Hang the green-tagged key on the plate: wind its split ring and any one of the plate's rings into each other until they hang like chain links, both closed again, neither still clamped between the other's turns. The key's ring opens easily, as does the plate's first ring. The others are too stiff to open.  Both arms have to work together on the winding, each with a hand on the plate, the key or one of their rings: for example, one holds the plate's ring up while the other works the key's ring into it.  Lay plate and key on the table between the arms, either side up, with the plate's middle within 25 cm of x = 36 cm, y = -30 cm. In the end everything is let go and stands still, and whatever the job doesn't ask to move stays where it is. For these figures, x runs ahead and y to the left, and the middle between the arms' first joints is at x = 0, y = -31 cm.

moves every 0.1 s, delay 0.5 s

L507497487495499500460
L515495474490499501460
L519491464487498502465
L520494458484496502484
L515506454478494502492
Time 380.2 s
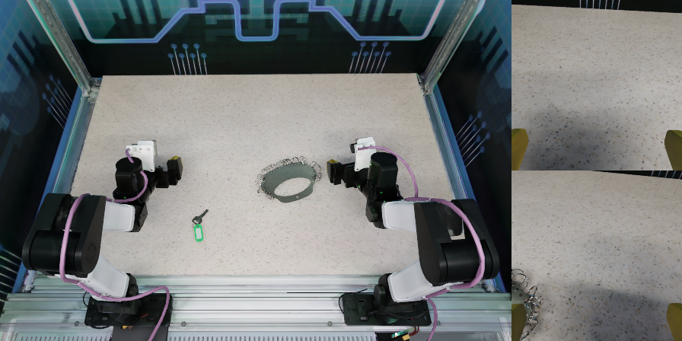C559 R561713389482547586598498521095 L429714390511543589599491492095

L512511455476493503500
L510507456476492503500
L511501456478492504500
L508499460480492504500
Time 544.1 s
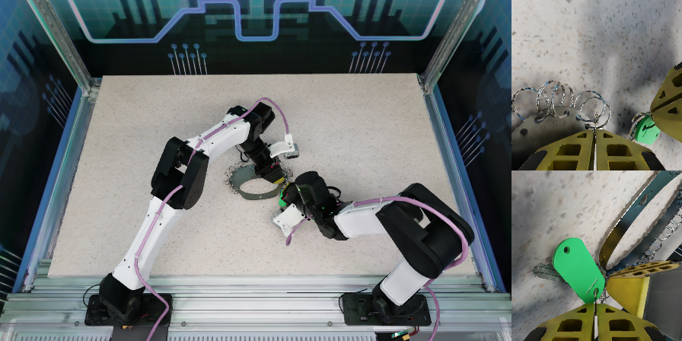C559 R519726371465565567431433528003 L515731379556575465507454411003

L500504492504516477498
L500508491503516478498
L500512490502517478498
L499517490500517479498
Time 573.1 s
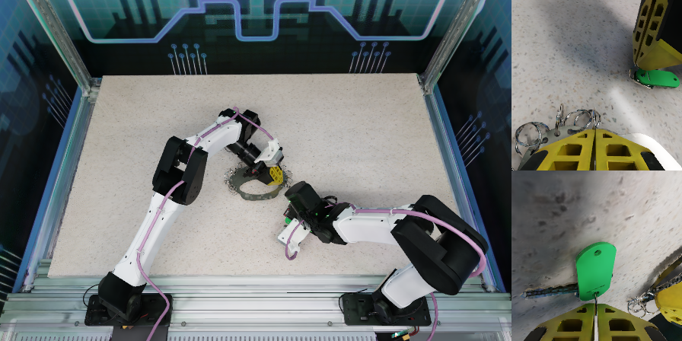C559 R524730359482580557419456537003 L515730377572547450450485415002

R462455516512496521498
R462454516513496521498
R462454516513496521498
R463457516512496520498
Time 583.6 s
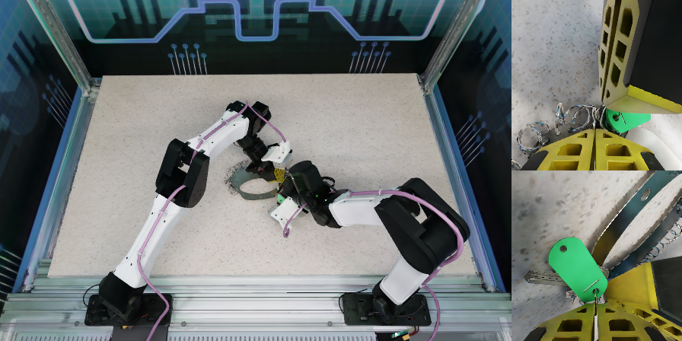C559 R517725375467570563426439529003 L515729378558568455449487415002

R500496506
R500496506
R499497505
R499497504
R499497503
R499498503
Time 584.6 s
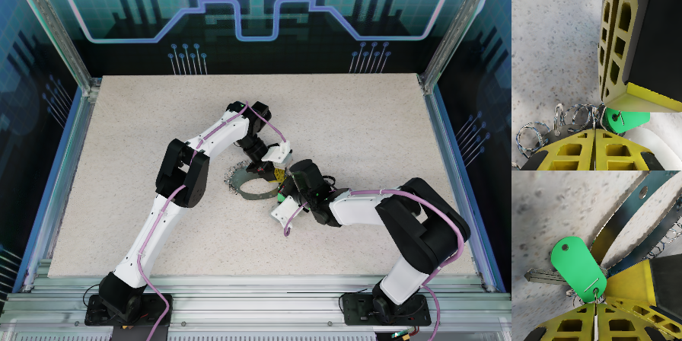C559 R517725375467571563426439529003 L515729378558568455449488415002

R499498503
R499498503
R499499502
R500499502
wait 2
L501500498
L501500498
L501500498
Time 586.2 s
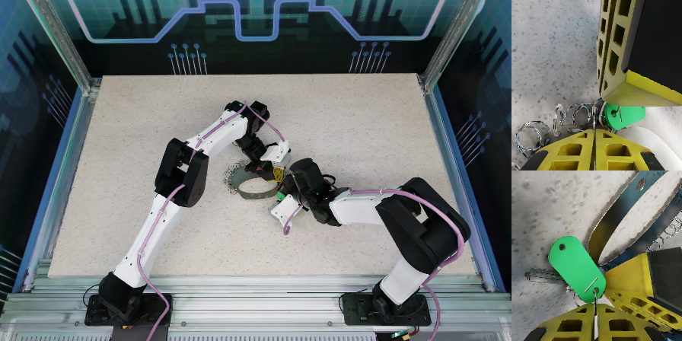C559 R517724376467570564427439529003 L514730379558568456450487414002

R507509496 L503498496
R507510495 L503498497
R508511494 L503498497
R509512494 L503498497
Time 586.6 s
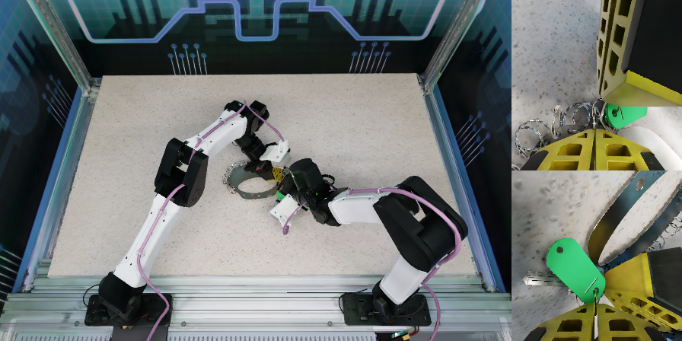C559 R517725377467569564427438529003 L514730380558569457450488414002

R509512493 L503497497
R509512493 L502497497
R509512494 L502497498
R509512494497501499498 L502497498
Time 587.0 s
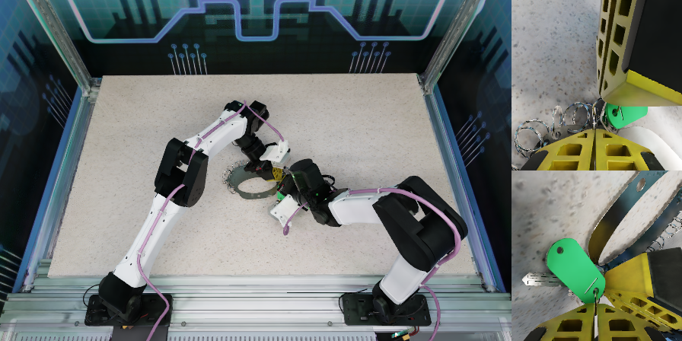C559 R517725377466568565427438528003 L513730380558569457450488414002

R509512494497501499498 L502497498
R508512493497501498498 L502497497
R508511493497501498498 L501497498
R507511494497501497498 L501497498
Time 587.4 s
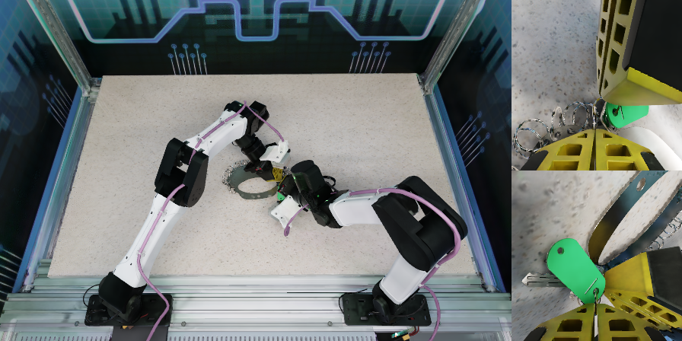C559 R517725376465568565427437527003 L514730380558569456450487414002

R507510495497501497498 L500496499
R506509495497501497498 L500496499
R506509495497501497498 L500496499
R506509495497501497498 L500496499
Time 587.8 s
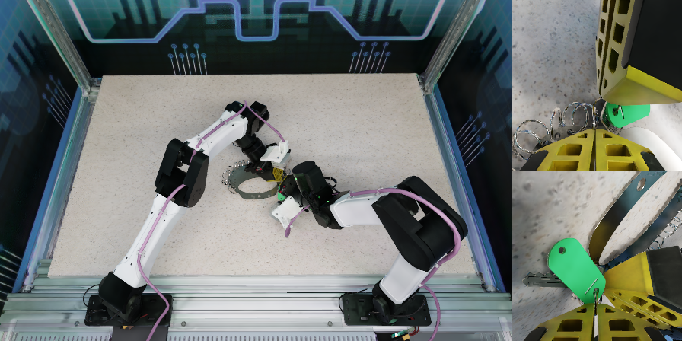C559 R517725376464567565428436527003 L514730379558568456450487414002

R506509496497501497498 L500496499
R506509496497501497498 L500496499
R506509496497501497498 L500497499
R506509496497501497498 L500497499
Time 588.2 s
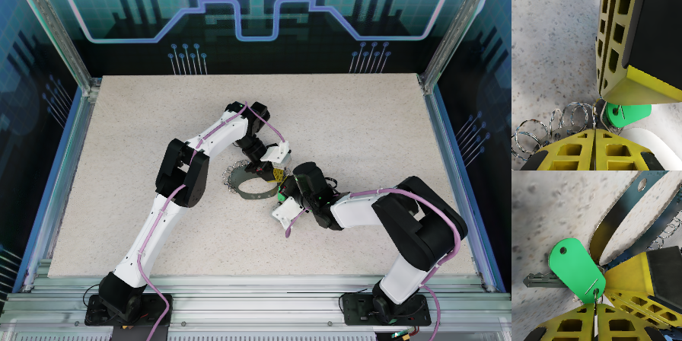C559 R517725376464566566428435526003 L514731379558568456450487414002

R506509496497501497498 L500497499
R506509495496501497498 L500497499
R506509496497501497498 L500497499
R505506496497501497498 L500497499
R503504497497501497498 L500497499
R502502498496501497498 L500497499
R500501498496501497498 L500497500
R499500498497501497498 L500497499
R498500498497501497498 L500497499
R498500498497501497498 L500497499
R498500498497501497498 L500497499
R498500498497501497498 L500497499
R498500498497501498498 L500497500
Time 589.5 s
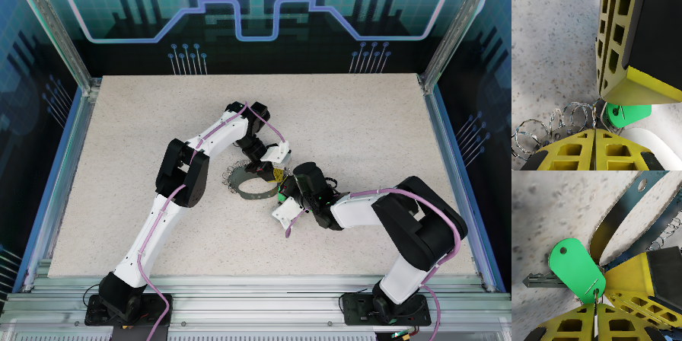C559 R517725376464567565428436526003 L514731379558568456450487414002

R498500498498501498498 L500498499
R498500498498501498498 L500497499
R498500498498501498498 L499498499
R498500498498501498498 L499498499
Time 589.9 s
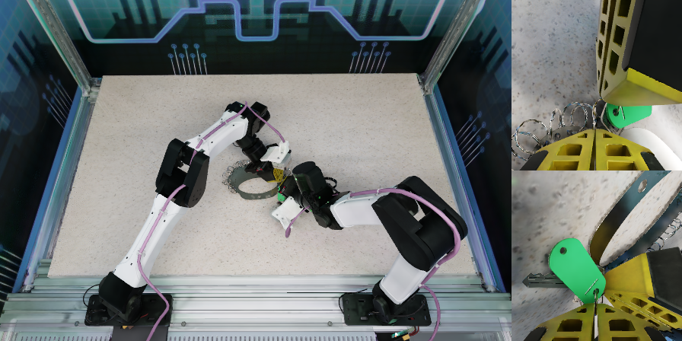C559 R517725376465567565428436527003 L514731379558568456450487414002

R498500498498501498498 L500498499
R498500498498501498498 L499498499
R498500498498501498498 L499498500
R498500498498501498498 L499498499
R498500498498501498498 L500498499
R498500498498501498498
R498500498498501498498 L499498500
R498500498498501498498 L499498500
R500502498498501498498
R501504498498501498498
R502506498498501498498
R503508498498501498498
R504510497498501498498
R506511496498501498498
R507512496498502498498
R508513495497501497498
R509514494497501497498
R509514494496502496498
R509514494496502496498
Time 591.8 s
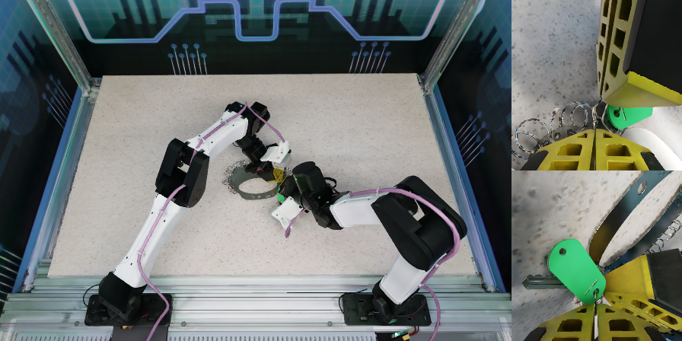C559 R517726376464567565428436526003 L514731379558568456450487414002

R509514494495502496498 L500498499
R509514494495502496498
R509514494495502495498
R509514494495502495498
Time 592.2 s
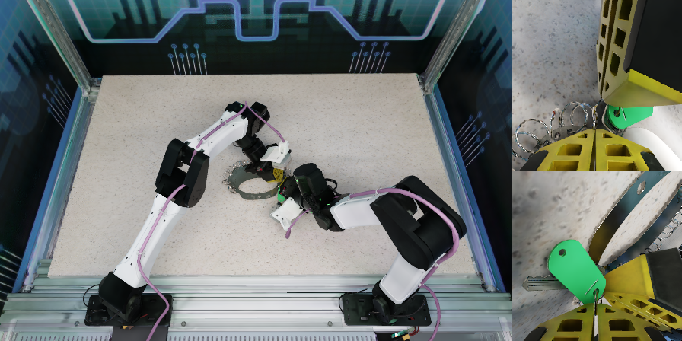C559 R517726376463565566429434525003 L514731379558568456450487414002

R509514494495502496498
R509514494495502495498
R509514494495502495498
R509514494495502495498
R509514494495502496498
R509514494495502496498
R509514494495502495498
R509514494495502495498
R509514494495502495498 L499497499
R509514494495502495498 L499496499
R509514494495502495498 L498495499
R509514494495502495498 L497494499
R509514494495502495498 L496493500
R509514494495502495498 L496492500
R509514494495502495498 L495491500
R509514494495502495498 L494490501
R509514494495502495498 L494490501
R509514494495502495498 L495490501
R510514494495502495498 L495490501
R510514494495502495498 L495490501
R510514494495502495498 L495490501
R510514494495502495498 L495490501
R510514494495502495498 L495490501
R510514494495502495498 L496490501
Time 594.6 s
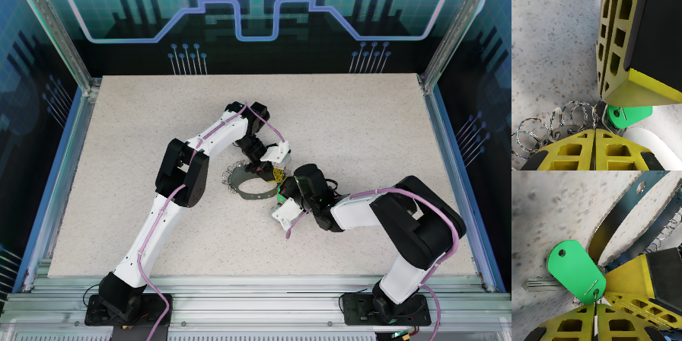C559 R517726376462565566429434525003 L514731379558568455450487414002

R510514494495502495498 L496490501
R510514494495502495498 L496490501
R510514494495502495498 L496490501
R510514494495502495498 L495490501
R510514494495502495498 L495490501
R510514494495502495498 L495490501499500498498
R510514494495502495498 L495491501498499496498
R510514494495502495498 L496491501497499494498
R510514494495502495498 L496491501496499492498
R512514495496503494498 L497491503497499490498
R513514495496504494498 L498491503497499489498
R513515495495504494498 L499492503497499488498
R514516496495504493498 L499492503498499488498
R515516495495505493498 L500493503498499488498
R516516496495505493498 L500493503498499488498
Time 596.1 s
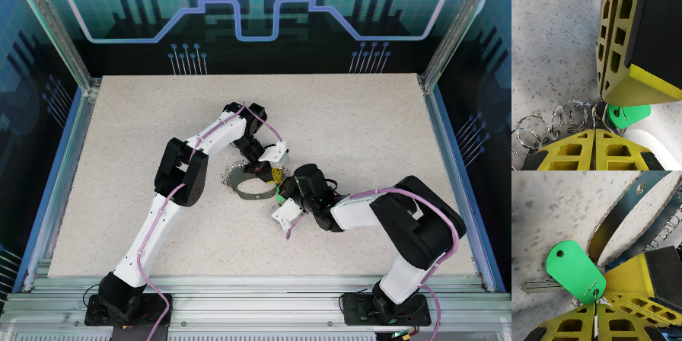C559 R516726375461565565430433524003 L513731379560565454451484414002

R516516496495505492498 L501492504500499490498
R516516496495505492498 L501492504501500491498
R516516496495505492498 L501493504502500493498
R517516496495505492498 L501493504502501494498
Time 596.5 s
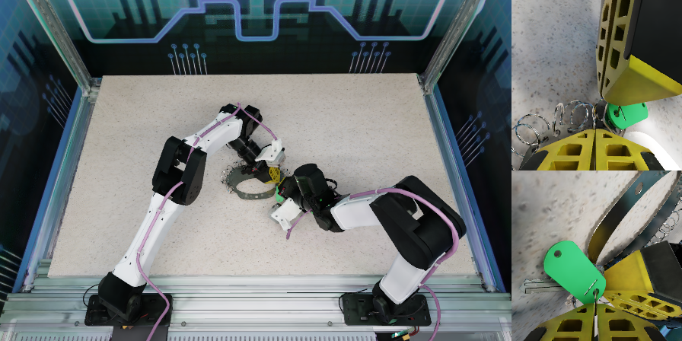C559 R515725375459564565430432523003 L512730378566558452452483414002

R517516496495505492498 L501493504502500494498
R516516496495505492498 L501493504502500494498
R517516496495505492498 L501492504502500494498
R517516496495505492498 L501493504502500495498
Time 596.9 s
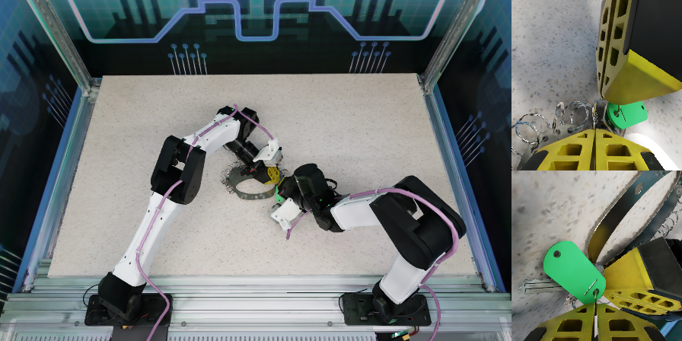C559 R515725375459564565430432523003 L512730378569553451452483414002

R516516496495505492498 L501493504502500495498
R516516496495505492498 L501493504502500495498
R517516496495506492498 L501493504502500495498
R516516496495505492498 L501493504502500495498
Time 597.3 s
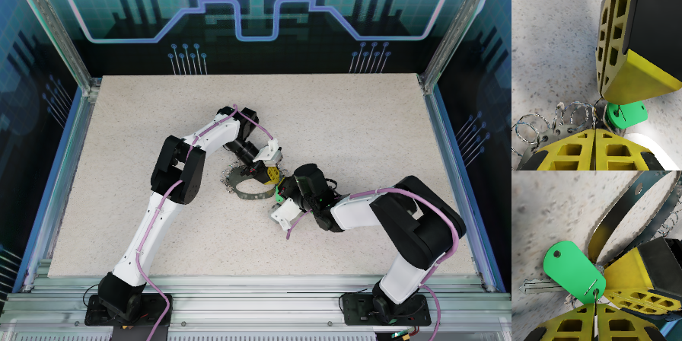C559 R515725375459564565430432523003 L512730378569553451452483414002

R517516496495505492498 L501493504502500495498
R500500500500500500498 L500500500500500500498
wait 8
R502502500
R503503501499501499498
R504504501
R505506500
R505507500498501498498
R505508499497502497498
R506510499497502497498
R506511498496502496498
R506511498496502496498
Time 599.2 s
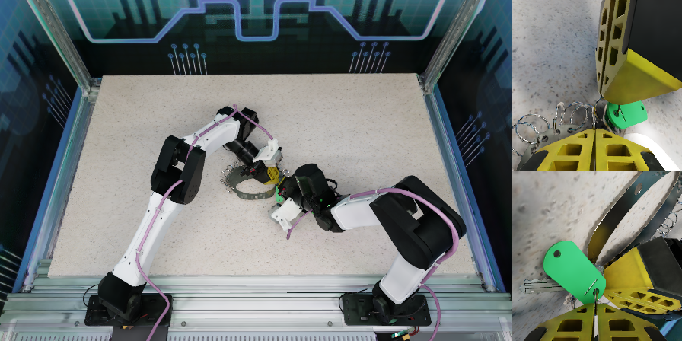C559 R515725375458564565431432522003 L512730378569553451452483414002

R506510498496502496498
R506510498496502496498
R506510498496502496498
R506510498496502496498
R507510498496502496498
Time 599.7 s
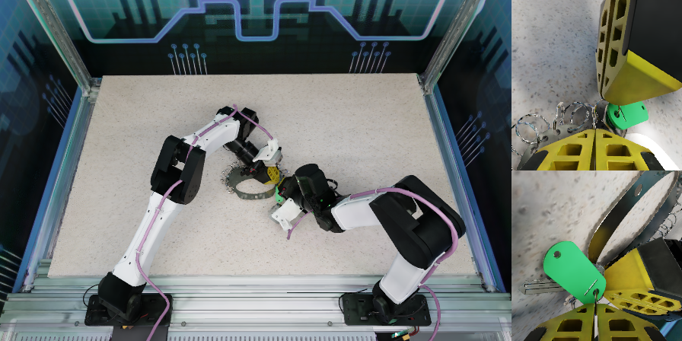C559 R515725375457563565431431522003 L512730378569553451452483414002

R507510498496502496498
R506510498496502496498
R506510498496502496498
R506510498496502496498
R506510498496502496498
R506510498496502496498
R506510498496502496498
R507511498496502496498
R507513498496502496498
R508514497495502495498
R509513497495503495498 L499502501
R510514497495503494498 L498502501
R511515497495503494498 L498502501
R511514497495503494498 L498502501
R511514497495503494498 L498502501
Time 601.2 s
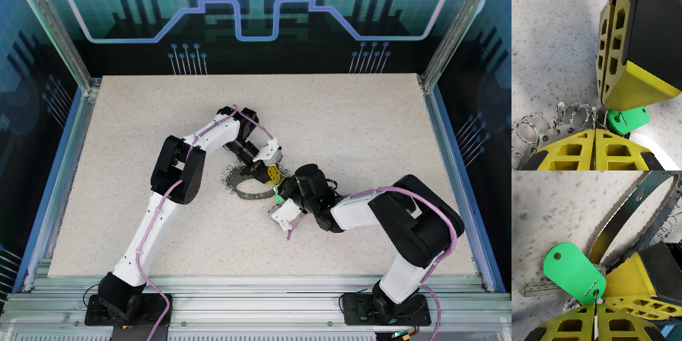C559 R515726375457564564431431522003 L513730378570552451452482414002

R511514497495503494498 L499502501
R511514497495503494498 L499502501
R511514497495503494498 L499502501
R511514497495503494498 L499502502
R511514497495503494498 L499502502
R511514497495503494498 L499501502
R511514497495503494498 L499502502
R511514497495503494498 L499501502
R511513497495503494498 L499501501
R511513497495503494498
R511513497495503494498 L499501501
R511513497495503494498
R511514497495503494498
R509510497495503494498
R507507498495503494498
R507507498495504494498
R506504498495504494498
R504501498496504494498
R504500498496504495498
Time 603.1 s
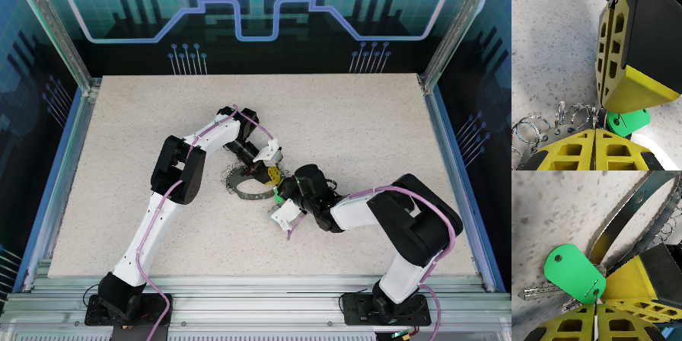C559 R514726375456564564431431522003 L513730378570552450452482414002

R504498499496504495498
R504495499497504496498
R504494500497504496498
R504492500498504496498
R504493500498504496498
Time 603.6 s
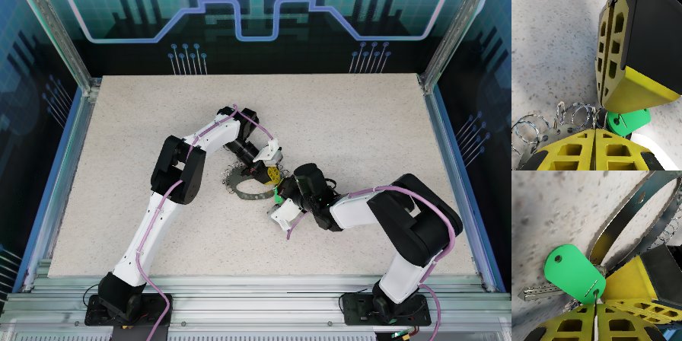C559 R514727375457565563430432523003 L512730378569552450452482414002

R504493500499504497498
R503494500499504497498
R503494500499504497498
R504494500499504497498
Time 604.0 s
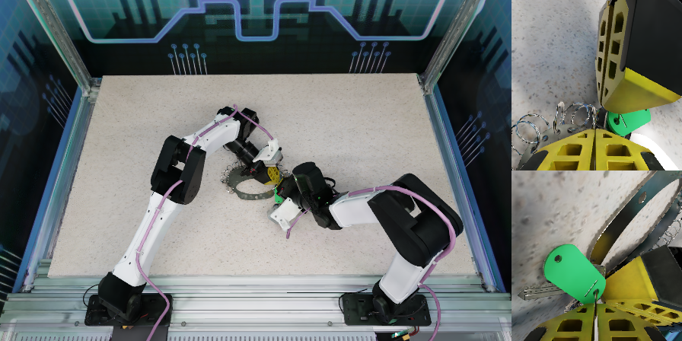C559 R514727375458567562429433524003 L512730378569553451452482414002

R504494500499504497498
R504494500499503498498
R503496501500503499498 L500502501
R502497501 L499504501
R501498501 L498504502
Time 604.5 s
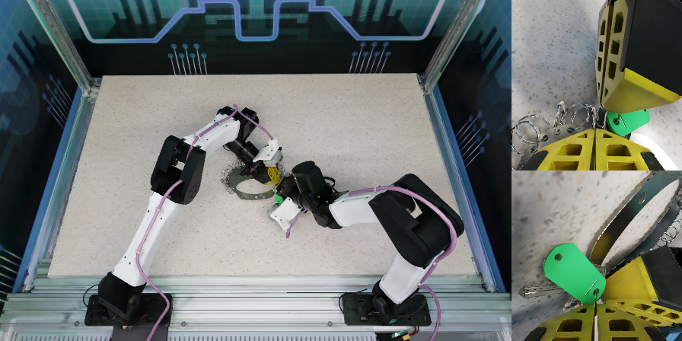C559 R514726375458567561429434524003 L512730378569553451452482414002

R501499501 L498505502
R501499501 L498505502
R501499502 L498505502
L498504502
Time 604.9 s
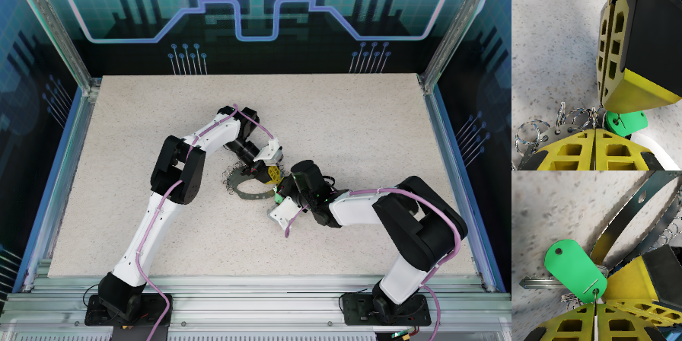C559 R515725375461569561428436526003 L513729377570552450452483414002

L498504502
L498504502
L498504502
L498504502
L499504501
L499504501
L499504500
L499504500
L499504500
L499504500
R499499499 L499504500
R499499498 L499504500
R498499497 L499504500
R498499496 L499505499
R498499496 L499505499
R498499496 L499506499
R498499497 L499506499
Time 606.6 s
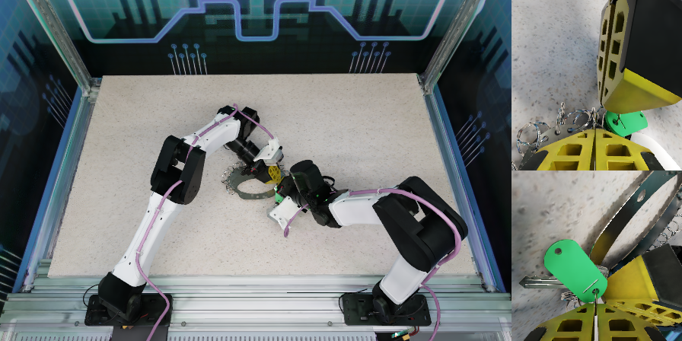C559 R515725375462568562428436527003 L513729378570552451451484414002

R498499497 L499506499
R498499497 L499506499
R498499497 L499506499
R499499497 L499506499
R498499498 L499506499
R498498498 L499505499
R498498499 L499504500
R497498499 L499504500
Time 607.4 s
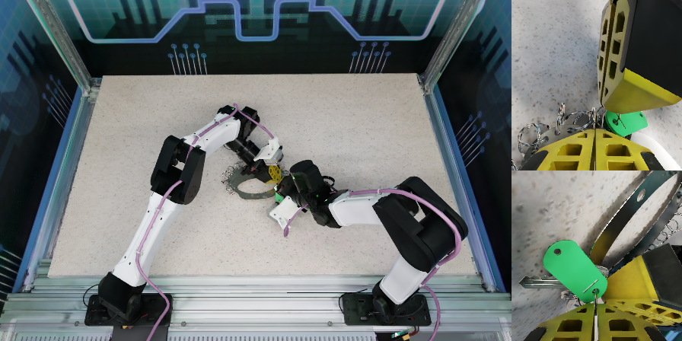C559 R515725375463568563428436527003 L513729378570552451451484414002

R497499500
R495500499499497502498 L501497500
R490502495498494503498 L503496503502500497498
R488502494497494503498 L503496504503500497498
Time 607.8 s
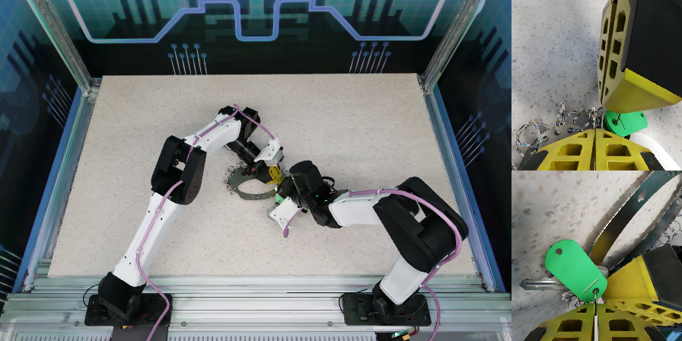C559 R515725375463569562428437528003 L513729377570552450451483414002

R489502494498494503498 L503496504503500497498
R489502494498494503498 L503496504503500497498
R491502495498495502498 L503497504503500498498
R493503496498496501498 L503497504503500498498
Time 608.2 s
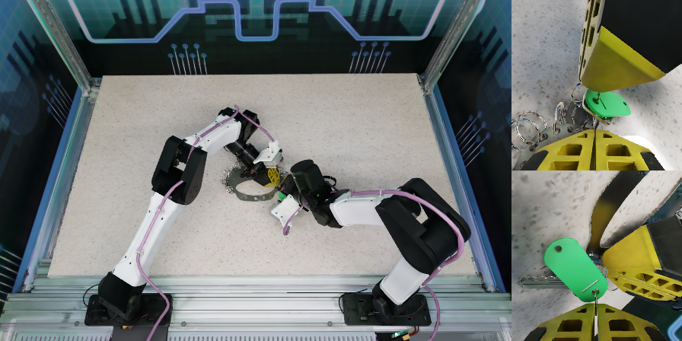C559 R518724376468568566428438530003 L512731376568552449452480415002

R496503497 L503497505503500498498
R498503498 L503497504503500498498
R500502499 L503497504503500498498
R501502500 L502497503
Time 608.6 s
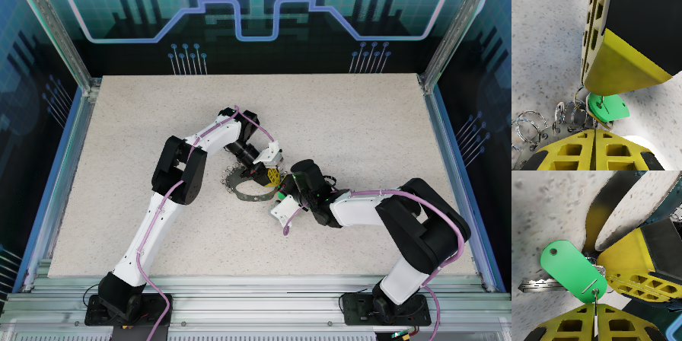C559 R517724376465568565428436528003 L512731376568552449452480415002

R501502500 L501497502
R501502500 L501497501
R501502500 L500497501
R501502500 L500497501
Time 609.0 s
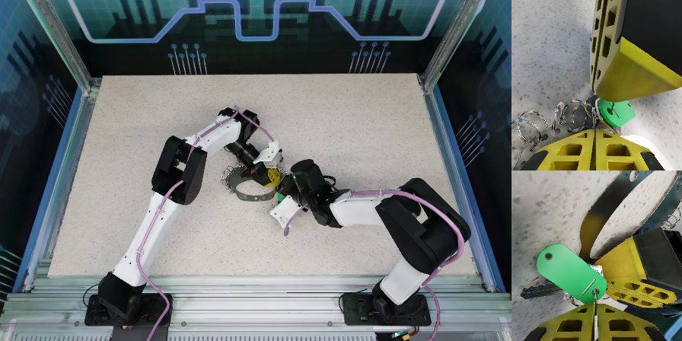C559 R516724375463568563429435528003 L513731376569552449451481415002

R501502500 L500497501
R501502500 L500497501
L500497501
L500497500
